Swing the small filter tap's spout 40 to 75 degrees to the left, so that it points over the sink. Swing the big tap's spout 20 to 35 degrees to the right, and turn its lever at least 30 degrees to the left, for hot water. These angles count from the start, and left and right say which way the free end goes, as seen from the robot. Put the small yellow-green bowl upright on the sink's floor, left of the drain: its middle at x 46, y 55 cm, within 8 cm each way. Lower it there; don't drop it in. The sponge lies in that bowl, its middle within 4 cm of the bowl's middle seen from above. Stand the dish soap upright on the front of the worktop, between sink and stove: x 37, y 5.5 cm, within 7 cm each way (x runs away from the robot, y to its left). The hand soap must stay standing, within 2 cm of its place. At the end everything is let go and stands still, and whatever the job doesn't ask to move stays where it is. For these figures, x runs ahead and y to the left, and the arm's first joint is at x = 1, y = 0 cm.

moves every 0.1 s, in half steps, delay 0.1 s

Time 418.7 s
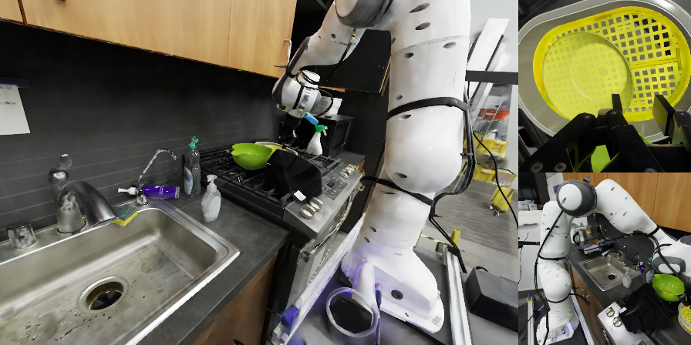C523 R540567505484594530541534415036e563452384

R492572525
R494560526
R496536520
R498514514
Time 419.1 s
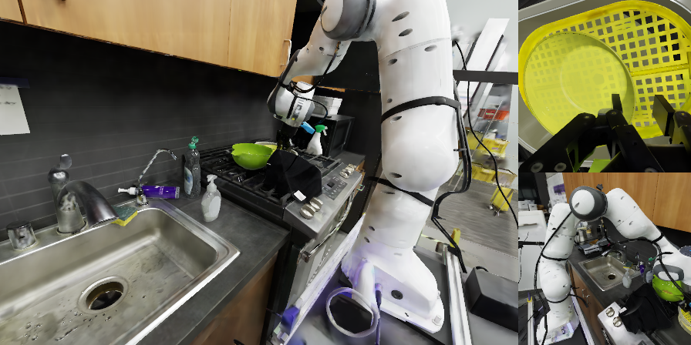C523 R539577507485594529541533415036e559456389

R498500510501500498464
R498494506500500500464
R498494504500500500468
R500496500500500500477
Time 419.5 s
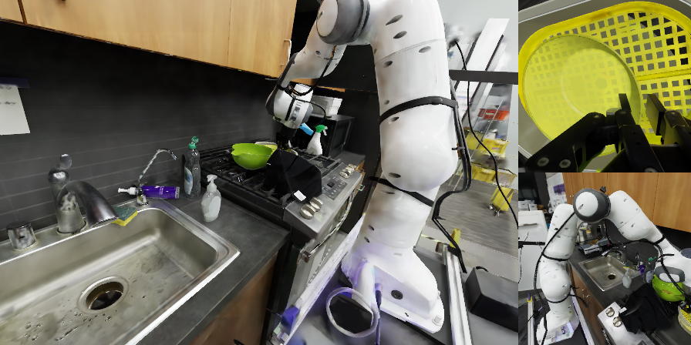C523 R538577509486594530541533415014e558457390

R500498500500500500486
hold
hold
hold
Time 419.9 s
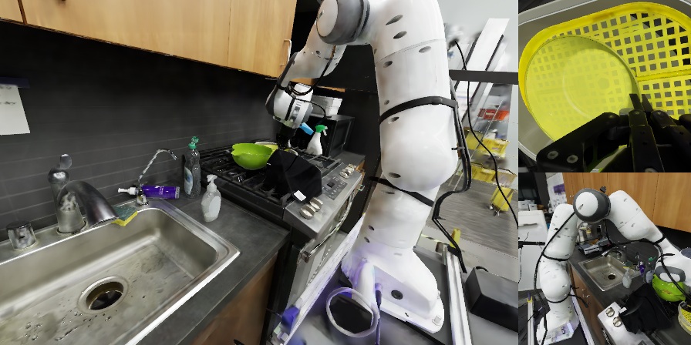C523 R538577509486594530541533415003e558457390

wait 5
R502478496
R502458496
R507418488
R513382479
R518370466
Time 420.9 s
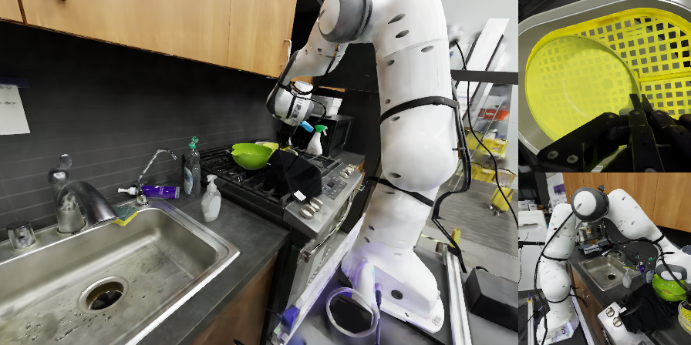C523 R540571510488594531543533416003e561455388

R522376453496502505497
R522406446496502505497
R520434446496502505497
R511466453496502505497
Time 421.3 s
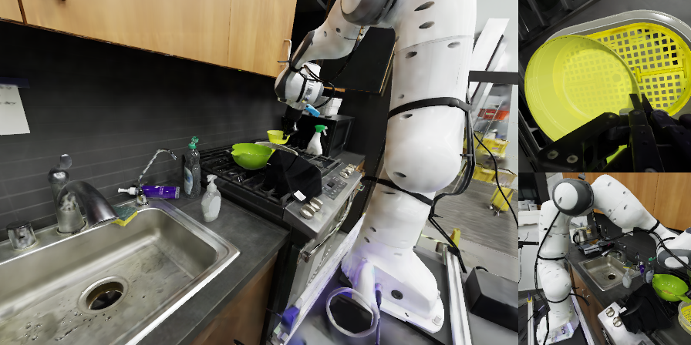C523 R543555508488594532542534416003e567449381

R503486460496502505497
R498496469495502502497
R497500475
R498498478
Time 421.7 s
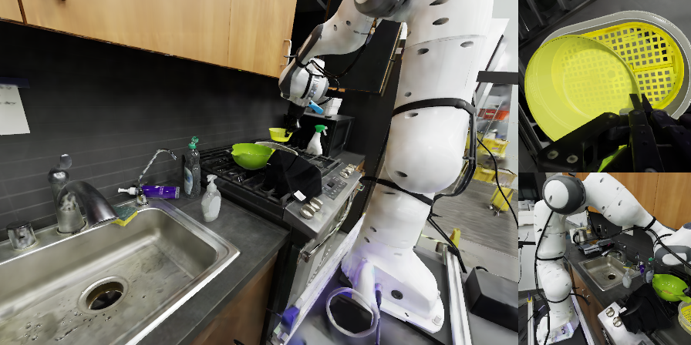C523 R544552505487594531542534416003e572447378

R499496480
R500496483
R499494487
R499496491
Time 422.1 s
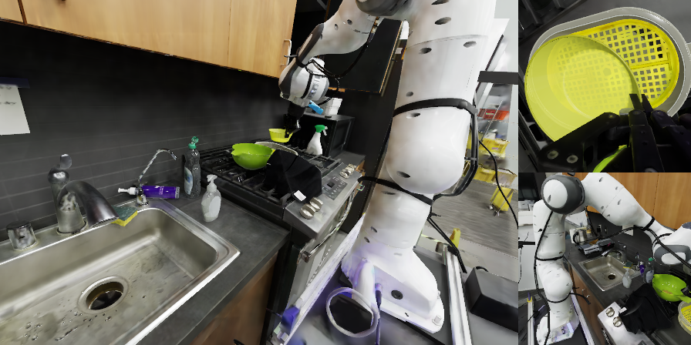C523 R544552503487595530541533415003e572447377

R500498496
hold
hold
hold
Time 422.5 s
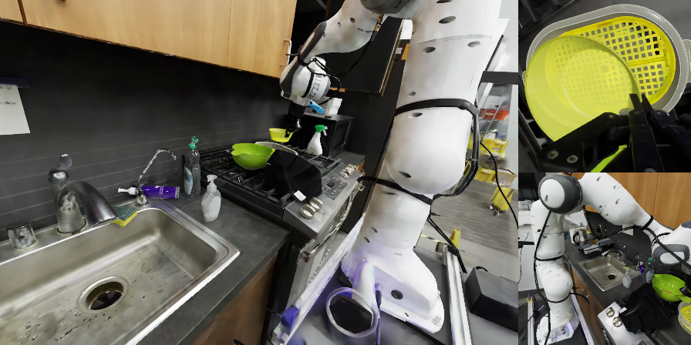C523 R544552502486595530541533415003e573446376

hold
R500500504
R500500504
R500500504
R500500504
R500500504
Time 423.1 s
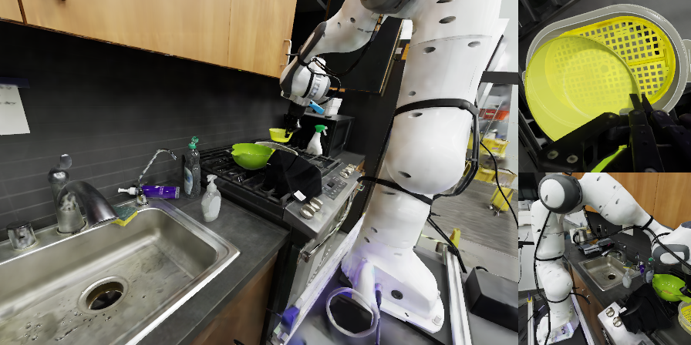C523 R544552502486595530541533415003e573446376

R500500504
R500500504
R500500504
R500500504
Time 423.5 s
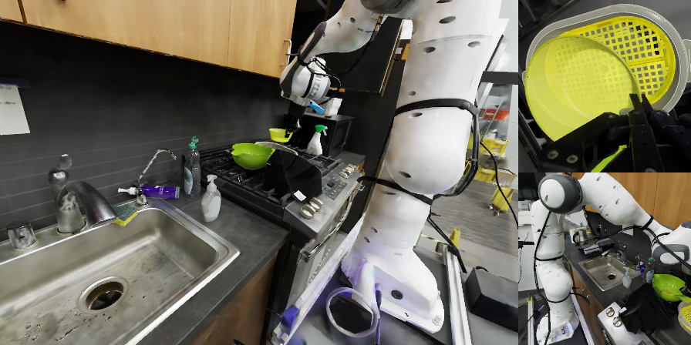C523 R544552502486595530541533415003e573446376

R500500504
R500500504
R498486484
R497474466
R489446420
R482422376
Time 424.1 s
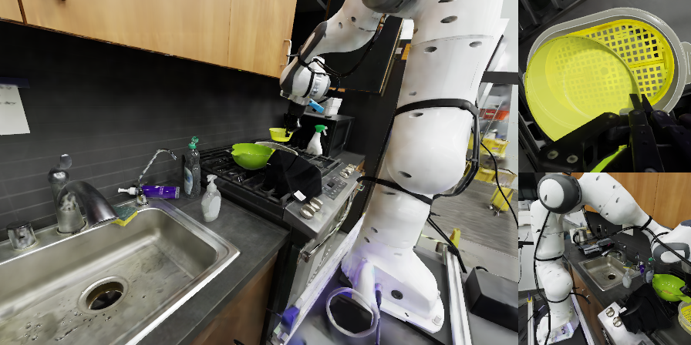C523 R544550502490595531542532415003e578445373

R465412332498498510497
R448408304498498514497
R428420291498496514497
R416434288499496513497
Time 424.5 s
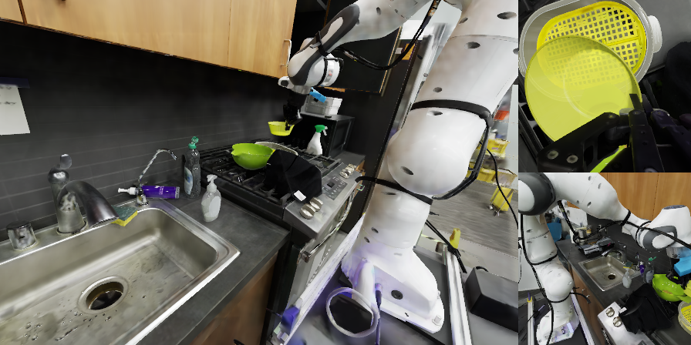C523 R537537481490595530541532415003e594442361

R405458299499496508497
R399476309500498506497
R396490321
R394498327
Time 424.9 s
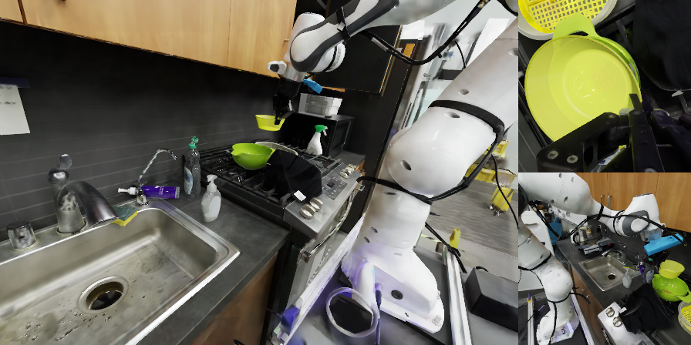C523 R523531457487595530541533415003e606443349

R392500331
R391502332
R394502331
R396504332
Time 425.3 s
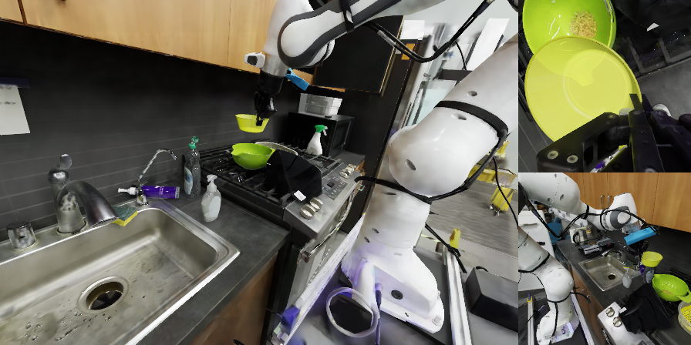C523 R502531430487594531542534416003e607444344

R397508328
R399510329
R399514329
R398516333
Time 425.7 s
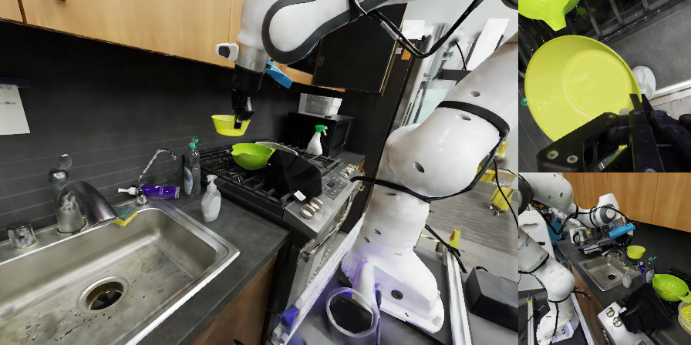C523 R488531408485594532541535416003e606443343

R396518332
R394520331494502498497
R395524329494502498497
R395528328493502495497
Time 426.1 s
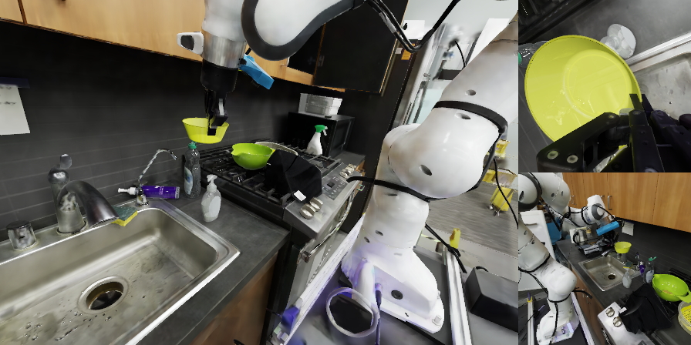C523 R472532380484593532541536416003e597442343

R396530326493502495497
R396530326493502495497
R395534328495502496497
R395536329498502495497
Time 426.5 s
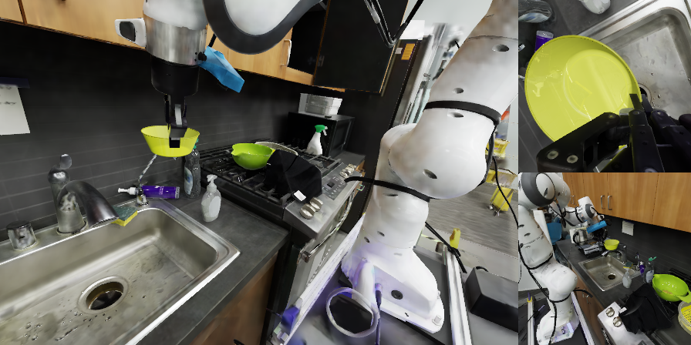C523 R460535357484594531541535416003e586442344

R392546331
R389556332496500494497
R386574339496498494497
R385588343496498494497
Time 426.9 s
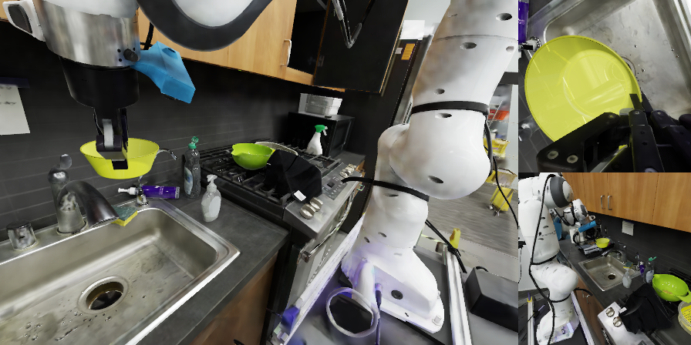C523 R444541330483593531541536416003e564445345

R386608352496496494497
R387622359496496494497
R398648380498496495497
R407666399498496495497
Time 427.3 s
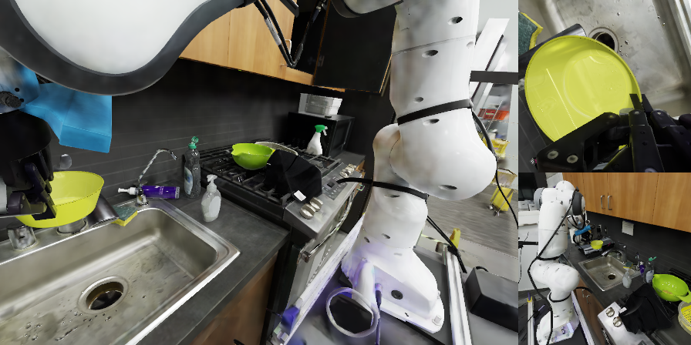C523 R430556310482594530544535417003e542456344

R426686433
R439696458
R453702483
R464702498
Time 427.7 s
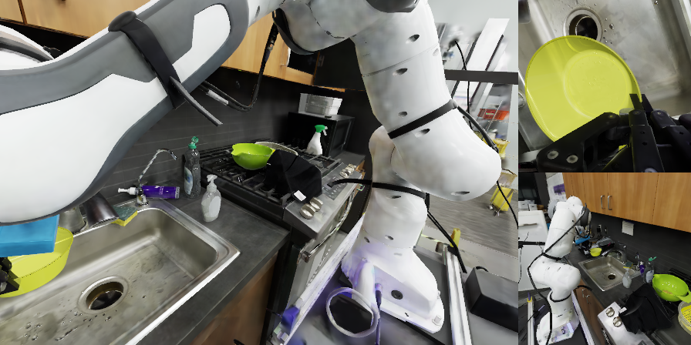C523 R422583304485594531545535418003e525471341

R473700508
R478698511
R483686506
R484676502
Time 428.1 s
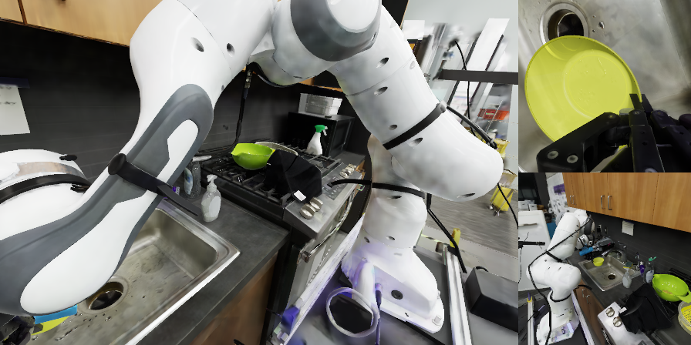C523 R420612309485594531545534418003e516486340

R485652494
R485632489
R485600483
R486578481
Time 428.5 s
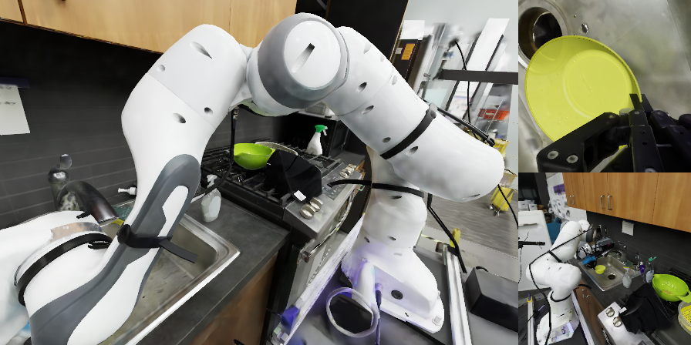C523 R420633312486594531545534418003e511498338

R487548479
R489528480
R490516481
R494512483
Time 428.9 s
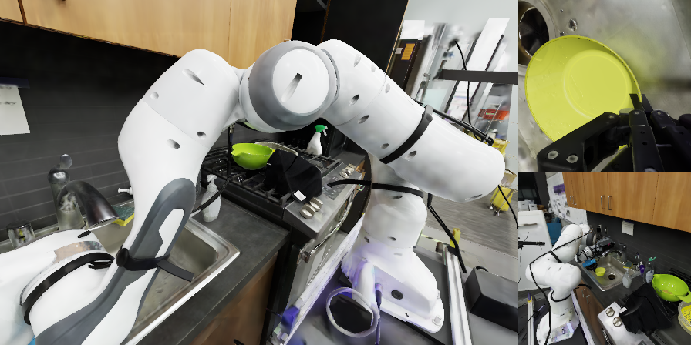C523 R418637311485594531545534418003e510504337

R498512484
R501512487
R501510492
R500506496
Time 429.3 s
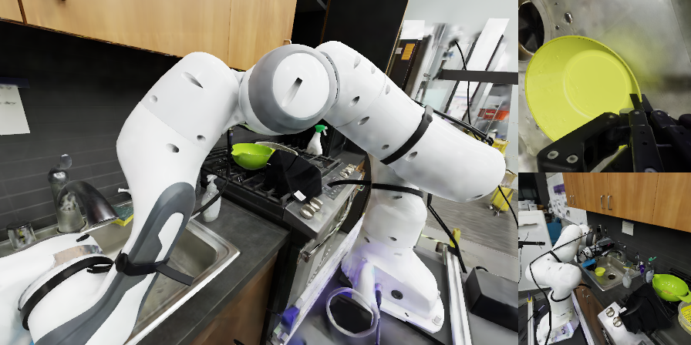C523 R418639309484594530546534418003e510504337

hold
hold
hold
hold
R502502501498500499525
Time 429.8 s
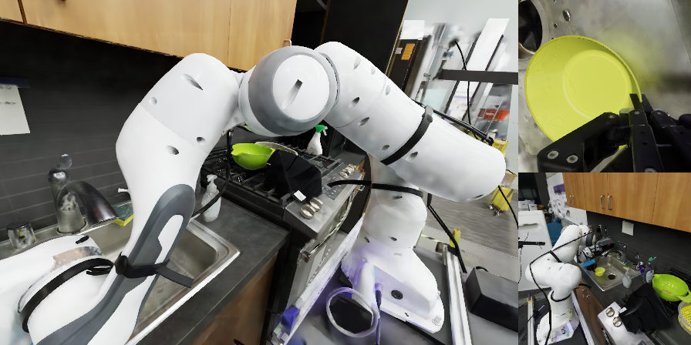C523 R418639309484594530546534418003e509505336

R502502501498500499525
R502502501500500500523
R502500501500500500513
hold
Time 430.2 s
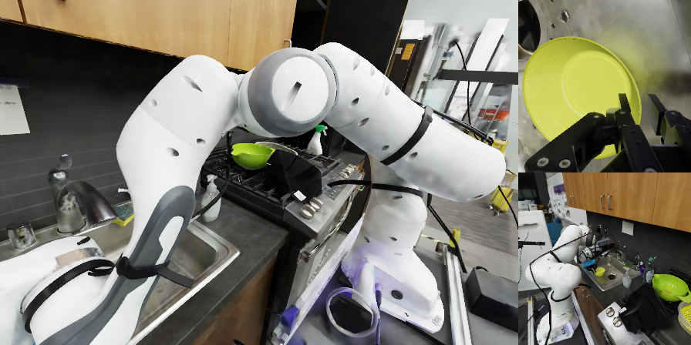C523 R418640309484594530546534418026e509505336

R500494500
R500494500
R502496501
R502496501
R502496501
R502496501
R502496501
R502496501
R507474494
R509454489
R531412493500506500500
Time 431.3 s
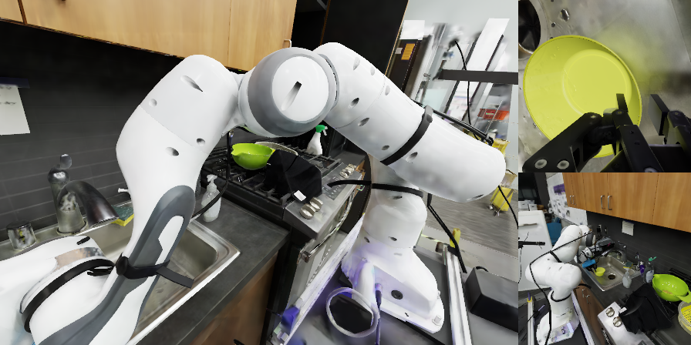C523 R417638309483594529545534418028e510502336

R558376502499512502500
R591356535498522504500
R619348568496530505500
R639352598493536506500
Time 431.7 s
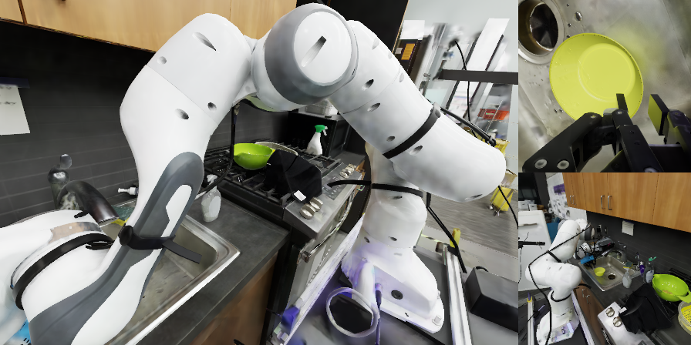C523 R421621309481593530537535414028e516488338

R649358617491538507500
R648372634489538506509
R644384645487538505509
R630406659481536503519
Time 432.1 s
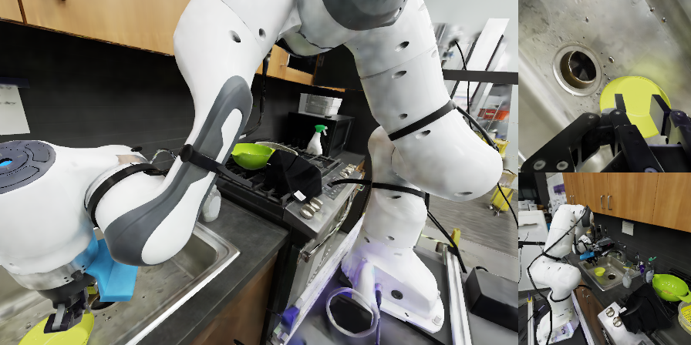C523 R434604324482594529520533408034e527469345

R616422666478534502512
R582442674475530503524
R553454677474524505515
R498464668479514509525
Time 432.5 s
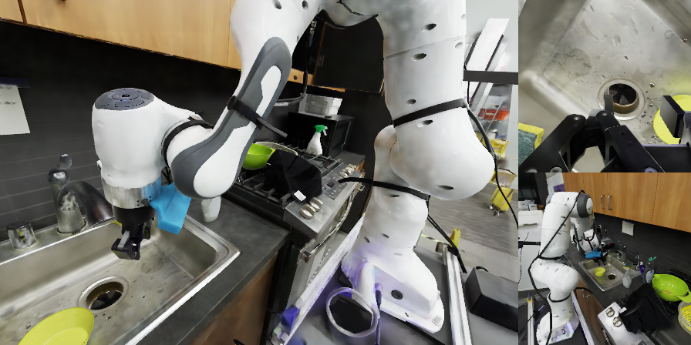C523 R446592354485597521498521402058e542455355

R452470653483506515516
R404478625490498520514
R367484603494492521505
R338496585497488523509
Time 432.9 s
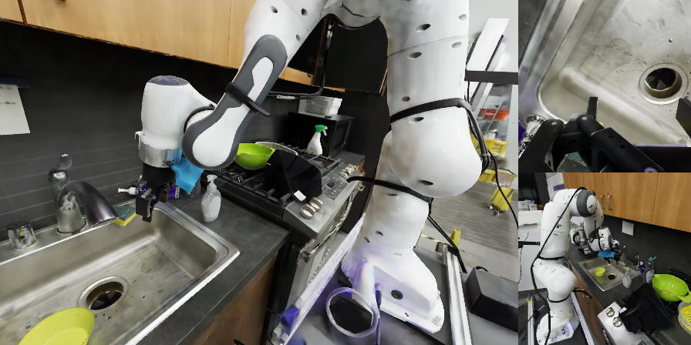C523 R440587375477596516492514401078e545454362

R320510580497486523500
R327536574499488519507
R336560573498490516500
R365578561498492510500
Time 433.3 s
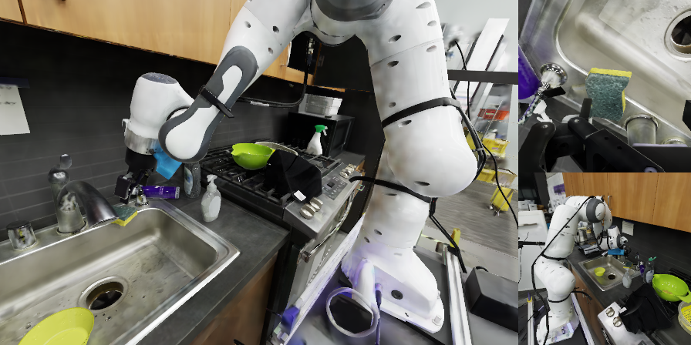C523 R418585387466593515494513401086e536462369

R386588551497492507500
R414580536498494504500
R432568528499494502500
R452544517
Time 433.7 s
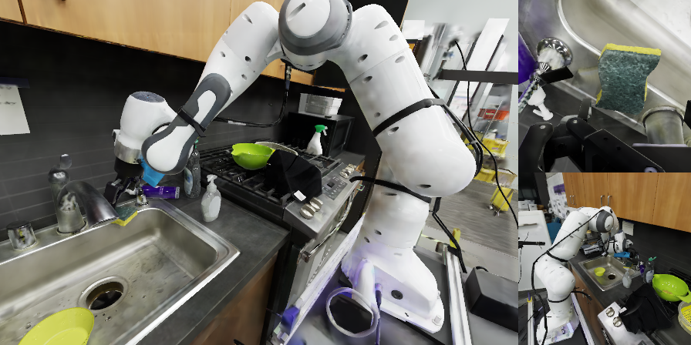C523 R404596395462592513495513401087e525475374

R466526510
R476514505
R484508502
R489508500
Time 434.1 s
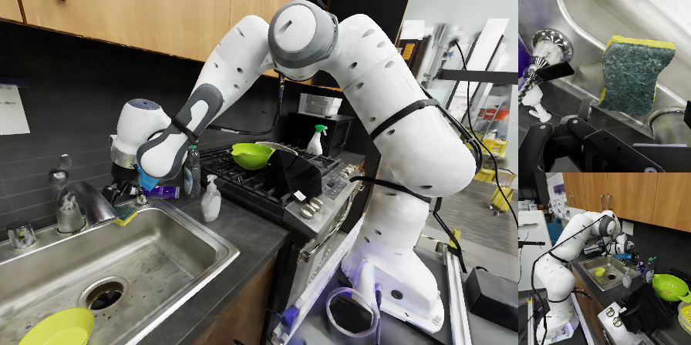C523 R401599397461591513496513401087e522480376

R494508498
R500506496
R502504496
R503500497
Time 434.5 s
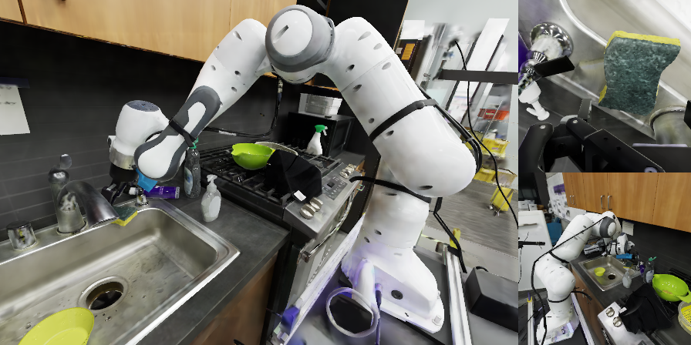C523 R399600396461591513497513401087e522482376

R503498497
R504498500
R504498500
R504498500
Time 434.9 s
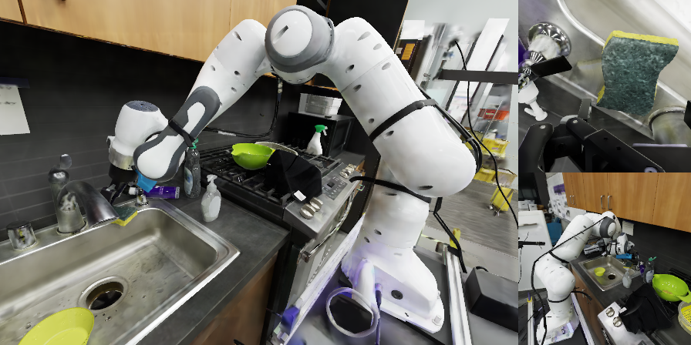C523 R399600396461591513497513401087e521482376

hold
hold
hold
hold
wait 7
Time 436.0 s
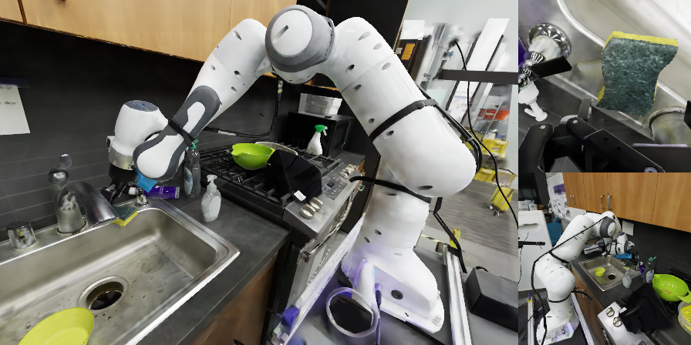C523 R399600396462591513497513401087e521482376

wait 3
R494520504500502500500
R486540507500506500500
R477560510
R467576512
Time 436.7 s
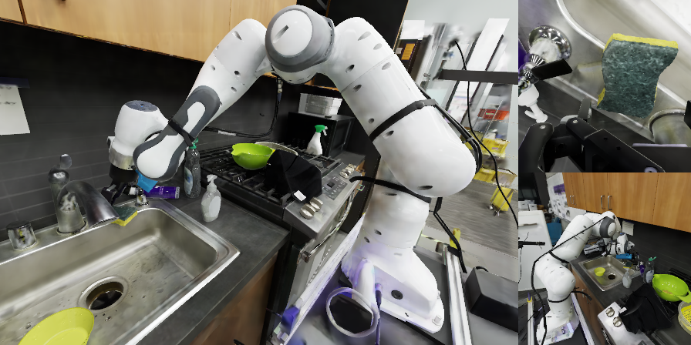C523 R400601396462592513497512401087e521482376

R459578516
R453574515
R457552510
R462534508
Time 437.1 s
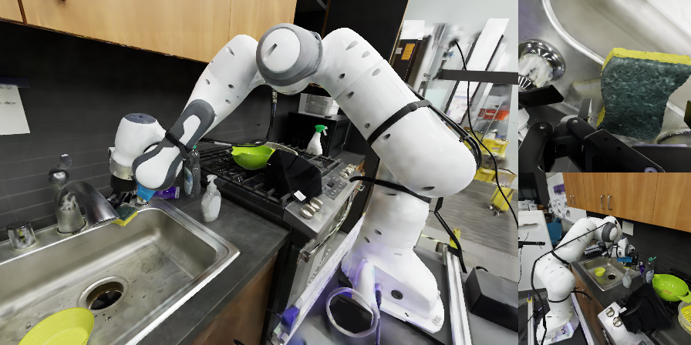C523 R399610397464592512495511401087e518488377

R469520507
R474514506
R478512506506500502460
R481514505504500502460
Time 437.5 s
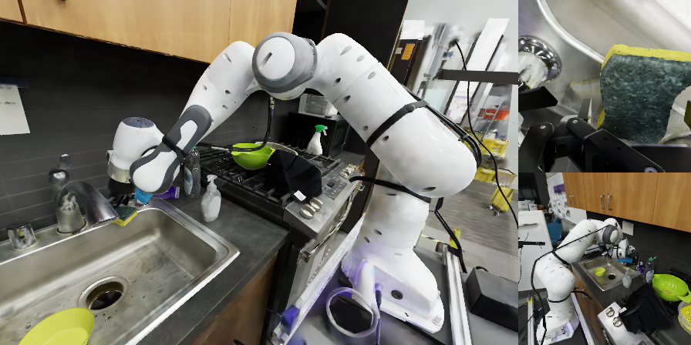C523 R396611398463592512495512401084e516492377

R483514504504502502460
R488512502502502501460
R493506501502502501460
R500500500
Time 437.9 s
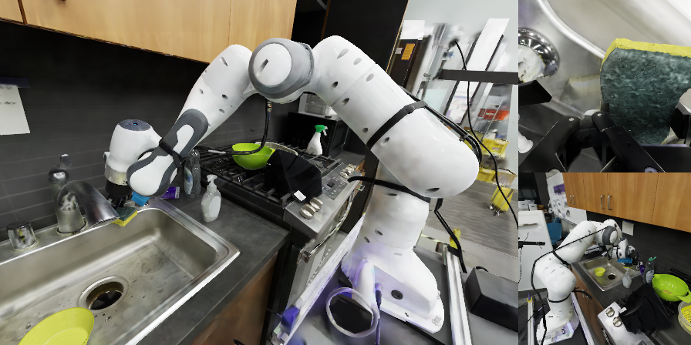C523 R394612398463592514495513401053e515494376

R500500500500500500507
R501500498500500500507
R501498498500500500507
hold
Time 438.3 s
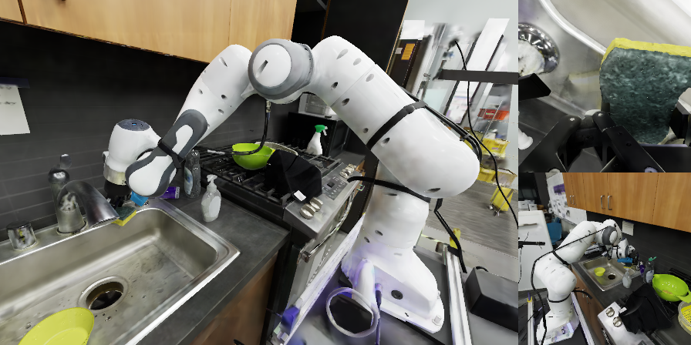C523 R394612398462592514495513401057e515494376

hold
hold
R504498500498500499460
R504496500498500499460
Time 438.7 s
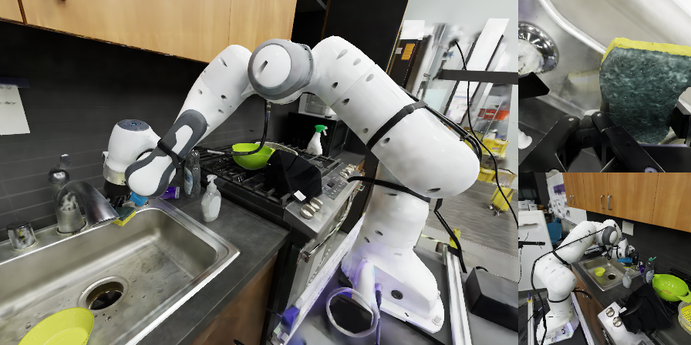C523 R394612398462592514495513401053e515494375

R504496500498500499460
R504498500498500499460
R504498500500500500460
R504498500500500500460
